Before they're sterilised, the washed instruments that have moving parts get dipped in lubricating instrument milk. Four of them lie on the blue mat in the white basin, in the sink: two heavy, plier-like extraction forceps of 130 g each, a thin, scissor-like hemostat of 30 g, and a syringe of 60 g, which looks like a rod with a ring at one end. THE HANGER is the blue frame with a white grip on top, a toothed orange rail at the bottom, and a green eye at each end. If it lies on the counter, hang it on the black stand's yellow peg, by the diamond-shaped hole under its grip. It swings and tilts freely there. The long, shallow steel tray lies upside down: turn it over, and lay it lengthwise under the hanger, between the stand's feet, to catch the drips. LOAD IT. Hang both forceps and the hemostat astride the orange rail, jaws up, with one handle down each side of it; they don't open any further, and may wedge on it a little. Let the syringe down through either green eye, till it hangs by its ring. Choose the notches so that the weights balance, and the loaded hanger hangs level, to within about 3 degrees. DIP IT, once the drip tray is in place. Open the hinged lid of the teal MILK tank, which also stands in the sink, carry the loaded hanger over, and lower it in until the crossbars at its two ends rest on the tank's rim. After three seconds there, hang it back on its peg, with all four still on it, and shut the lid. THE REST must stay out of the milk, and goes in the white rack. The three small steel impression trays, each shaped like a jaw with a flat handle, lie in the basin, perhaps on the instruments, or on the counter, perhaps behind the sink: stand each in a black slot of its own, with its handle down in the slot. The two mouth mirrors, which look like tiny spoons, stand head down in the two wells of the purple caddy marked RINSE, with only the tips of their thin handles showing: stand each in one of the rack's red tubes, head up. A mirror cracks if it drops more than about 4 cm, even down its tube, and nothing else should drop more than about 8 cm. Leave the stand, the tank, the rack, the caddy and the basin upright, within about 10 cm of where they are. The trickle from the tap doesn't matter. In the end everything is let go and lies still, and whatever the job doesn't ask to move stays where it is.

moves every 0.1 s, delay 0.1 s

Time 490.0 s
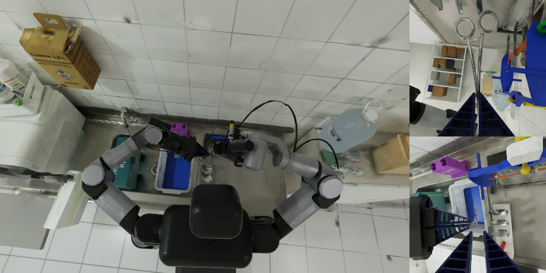C569 R511724319460586533587547483018e600678279 L505736318582554483512512598007e397699286

hold
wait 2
R497505502500500500505
R495510503500500500505
R495512502
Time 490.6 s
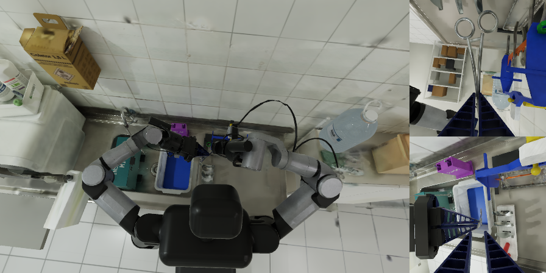C569 R510725320460585534586547483022e599677280 L505736318582554483512512598007e397699286

R497510501
R497508501
R497507501
R498507501
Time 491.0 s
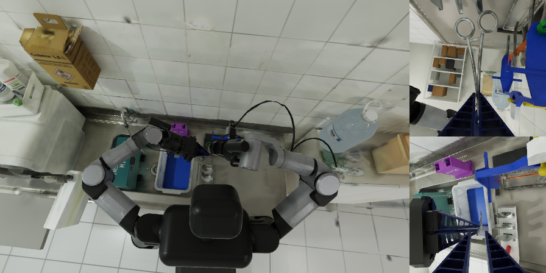C569 R509728321460586533587547483022e598678281 L505736318582554483512512598007e397699286

R498507501
R498507500
R498506500
R499503500499500499478
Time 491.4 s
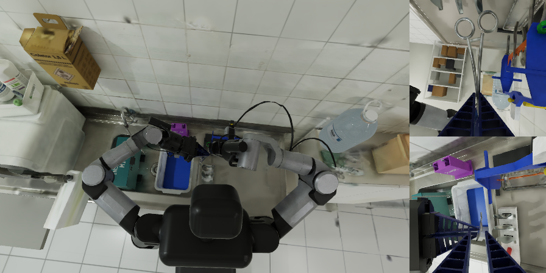C569 R508730321460586533587547483022e598679282 L505736318582554483512512598007e397699286

R500502499499500500478
R501500500500500500491
hold
hold
